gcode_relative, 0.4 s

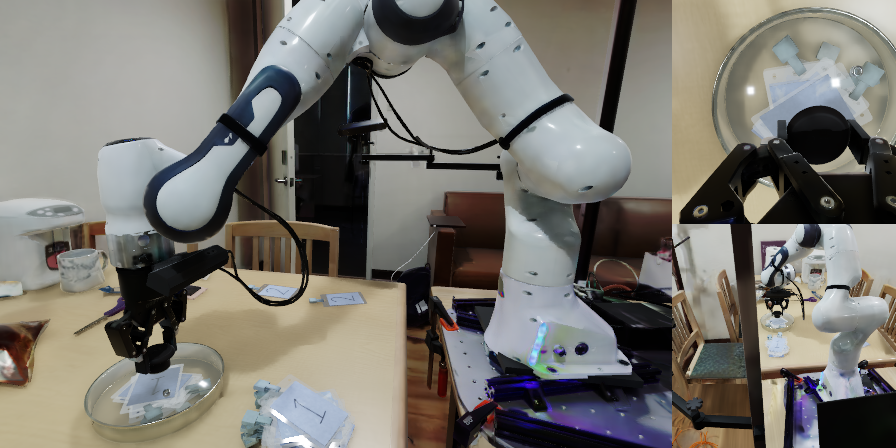R 624 167 73, 0 0 -100, 12 99 0, 56. Camera 257 609 417, 16 -96 -23, -99 -16 1

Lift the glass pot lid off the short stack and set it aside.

G91 G1 X-1.0 Y0.0 Z10.6 A0.0 B0.0 C0.0 S15.2
